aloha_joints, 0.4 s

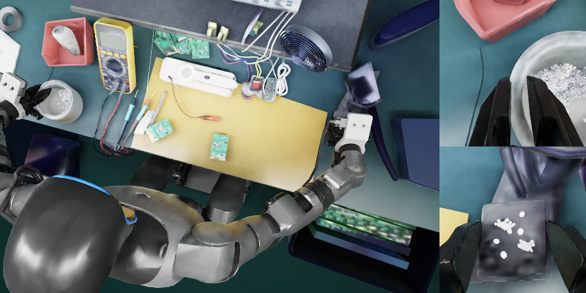R joints -27 -36 -29 58 -7 7 46, 290 -369 20, 69 8 -72, 13 -99 2, 54. L joints 12 66 14 38 -38 2 -51, 185 402 59, 63 -21 -75, -30 -95 2, 12. Camera 195 -161 865, -5 10 -99, 24 -96 -11
[0.216, 1.154, 0.236, 0.660, -0.655, 0.035, -0.893, 0.15, -0.479, -0.625, -0.503, 1.005, -0.114, 0.121, 0.800, 0.67]

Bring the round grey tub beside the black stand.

[0.576, 1.280, 0.494, 0.219, -0.798, 0.141, -0.883, 0.07, -0.478, -0.625, -0.501, 0.999, -0.118, 0.134, 0.791, 0.58]
